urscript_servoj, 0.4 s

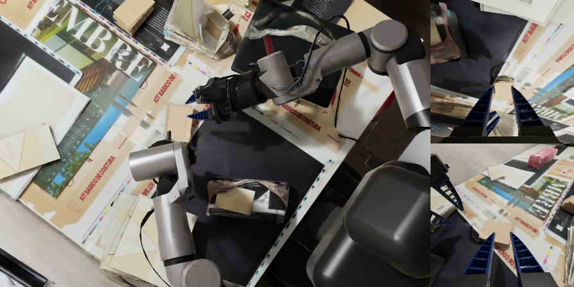R joints -61 -56 62 -99 124 -31 113, 526 -37 106, 56 57 -60, 68 -73 -4, 34. L joints -97 43 -85 -64 -75 -73 110, 490 93 117, 6 -11 -99, 87 49 0, 40. Camera 354 109 1352, 5 -8 -100, -82 -57 1
servoj([-1.0573, -0.9778, 1.0748, -1.7231, 2.1720, -0.5402, 1.9690]) # right
rq_move(171) # right
servoj([-1.6963, 0.7445, -1.4901, -1.1100, -1.3115, -1.2775, 1.9187]) # left
rq_move(155) # left

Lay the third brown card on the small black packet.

halt
